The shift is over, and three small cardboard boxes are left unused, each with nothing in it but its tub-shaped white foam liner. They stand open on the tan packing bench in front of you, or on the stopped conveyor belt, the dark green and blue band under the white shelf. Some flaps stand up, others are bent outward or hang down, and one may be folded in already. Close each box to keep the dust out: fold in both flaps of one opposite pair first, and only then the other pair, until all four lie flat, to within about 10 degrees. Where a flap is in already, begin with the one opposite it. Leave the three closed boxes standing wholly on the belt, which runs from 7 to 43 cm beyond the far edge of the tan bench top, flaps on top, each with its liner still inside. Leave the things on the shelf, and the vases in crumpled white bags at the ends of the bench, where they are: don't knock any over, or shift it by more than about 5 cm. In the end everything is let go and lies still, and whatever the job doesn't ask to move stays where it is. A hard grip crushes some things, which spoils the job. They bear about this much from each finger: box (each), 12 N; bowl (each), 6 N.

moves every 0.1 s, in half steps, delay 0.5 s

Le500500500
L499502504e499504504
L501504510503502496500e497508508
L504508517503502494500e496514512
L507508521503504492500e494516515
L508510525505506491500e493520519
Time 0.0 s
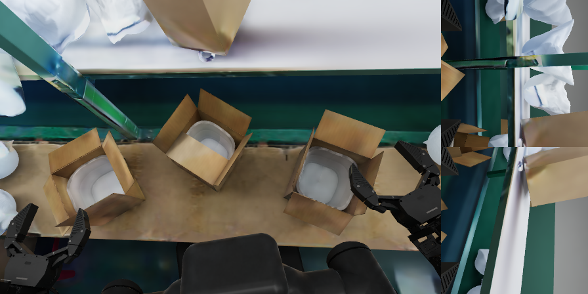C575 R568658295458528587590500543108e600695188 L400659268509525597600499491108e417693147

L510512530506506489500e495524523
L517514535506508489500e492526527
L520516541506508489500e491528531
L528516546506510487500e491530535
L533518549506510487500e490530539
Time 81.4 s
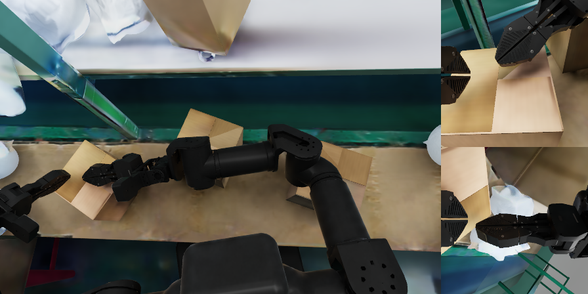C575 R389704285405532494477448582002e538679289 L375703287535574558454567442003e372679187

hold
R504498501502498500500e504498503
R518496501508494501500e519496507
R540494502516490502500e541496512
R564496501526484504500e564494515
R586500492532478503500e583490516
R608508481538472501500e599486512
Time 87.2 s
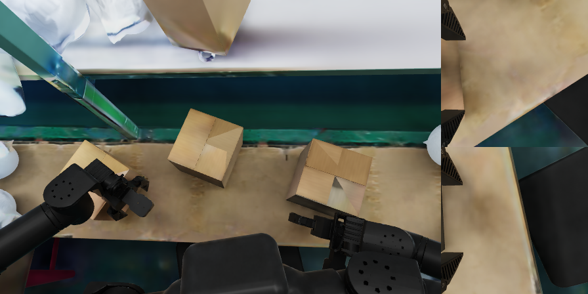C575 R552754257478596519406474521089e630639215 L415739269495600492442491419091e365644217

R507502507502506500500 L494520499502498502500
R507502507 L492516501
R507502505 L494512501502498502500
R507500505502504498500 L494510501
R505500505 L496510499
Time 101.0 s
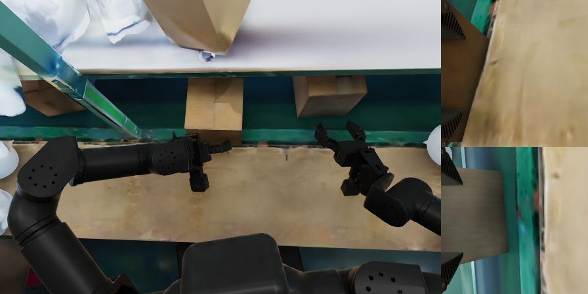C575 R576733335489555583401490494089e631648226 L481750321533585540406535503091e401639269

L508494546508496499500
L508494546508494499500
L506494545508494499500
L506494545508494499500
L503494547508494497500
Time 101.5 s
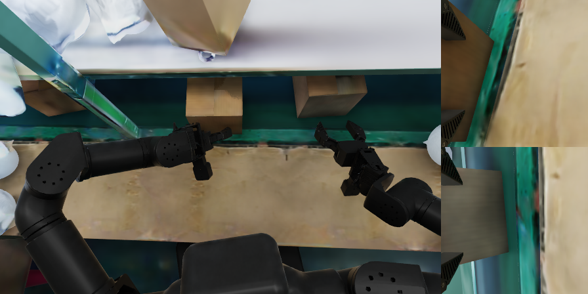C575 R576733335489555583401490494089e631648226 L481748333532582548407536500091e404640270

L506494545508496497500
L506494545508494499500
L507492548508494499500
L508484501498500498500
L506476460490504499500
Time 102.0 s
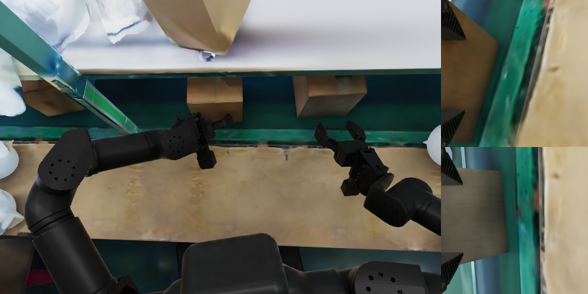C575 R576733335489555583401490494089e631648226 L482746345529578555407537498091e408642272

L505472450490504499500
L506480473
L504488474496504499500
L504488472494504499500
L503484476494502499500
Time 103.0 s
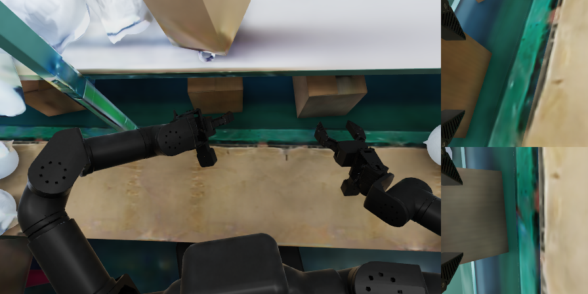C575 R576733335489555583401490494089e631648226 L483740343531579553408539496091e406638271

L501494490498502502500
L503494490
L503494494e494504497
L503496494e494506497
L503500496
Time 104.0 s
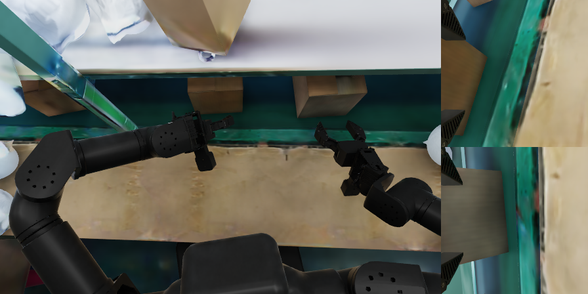C575 R576733335489555583401490494089e631648226 L483737338532581550408538496091e403636269

hold
hold
hold
hold
hold
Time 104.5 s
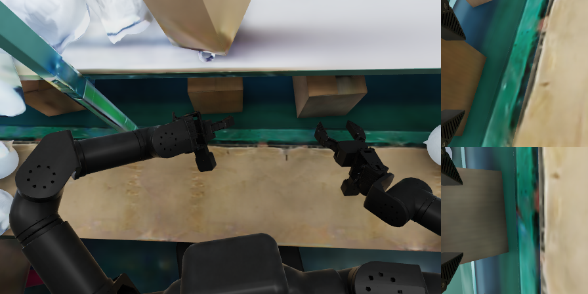C575 R576733335489555583401490494089e631648226 L483737338532581549408538497091e403636269

hold
hold
hold
hold
hold
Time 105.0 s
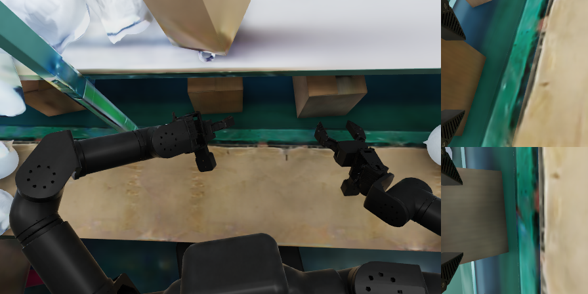C575 R576733335489555583401490494089e631648226 L483737338532581549408538497091e403636269

done
